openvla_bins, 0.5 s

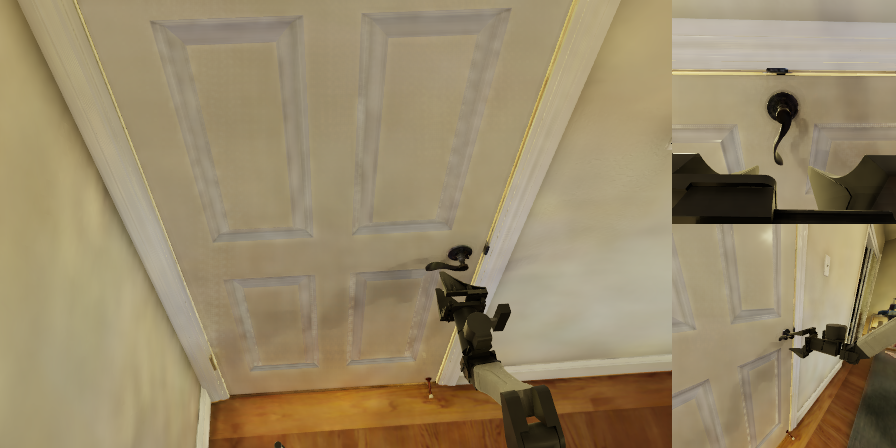R 268 154 1463, -7 -77 64, 0 64 77, 74. Camera 1370, 0 -61 -79

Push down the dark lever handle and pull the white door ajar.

127 112 141 129 128 126 254
